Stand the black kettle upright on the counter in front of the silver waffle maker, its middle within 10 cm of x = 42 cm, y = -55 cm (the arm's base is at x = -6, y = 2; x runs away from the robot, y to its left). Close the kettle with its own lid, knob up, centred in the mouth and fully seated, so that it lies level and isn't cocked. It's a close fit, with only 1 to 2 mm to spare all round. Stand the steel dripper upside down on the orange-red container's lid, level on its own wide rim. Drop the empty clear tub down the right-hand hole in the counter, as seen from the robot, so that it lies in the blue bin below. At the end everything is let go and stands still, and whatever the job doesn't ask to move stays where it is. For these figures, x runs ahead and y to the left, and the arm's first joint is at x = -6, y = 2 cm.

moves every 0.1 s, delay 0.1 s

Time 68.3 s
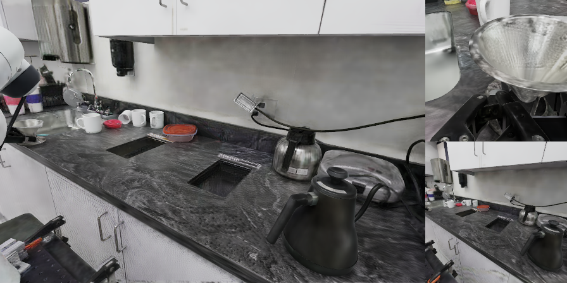C521 R311586471568537564565510425044e363504390

R543465505520511514490
R546469504520510514490
R546471503521510513490
R545471502522509513490
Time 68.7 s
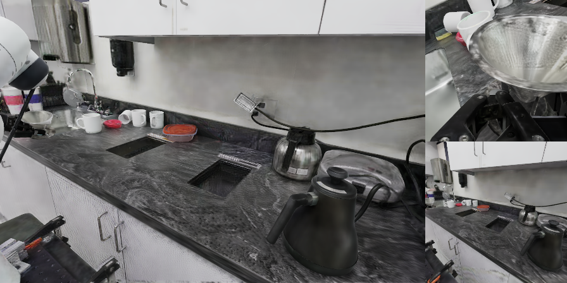C521 R321578475571535562552534421044e369499391

R544471502522509513490
R544471503523508512490
R544471504523508512490
R545471506524507512490
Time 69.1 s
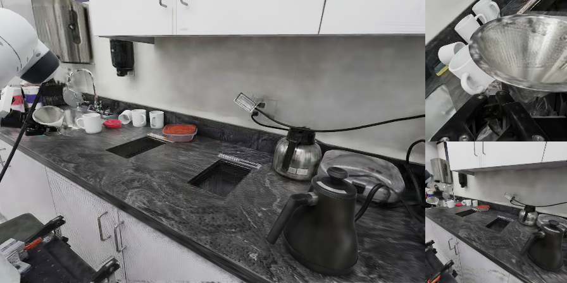C521 R334574477574532559535556425044e377495391

R545471507524507512490
R545472508525506511490
R545473508525506511490
R545474508525505511490
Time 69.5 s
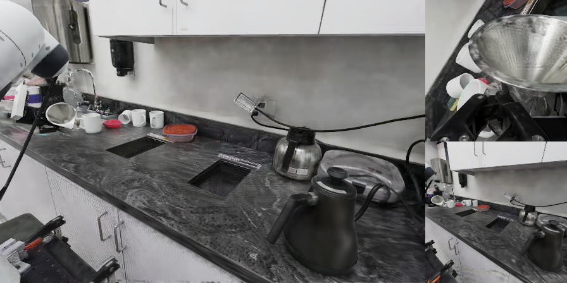C521 R347570480577530557517575437044e384491391

R545474508525505511490
R545475508525504511490
R545475509525504511490
R545477509525504511490
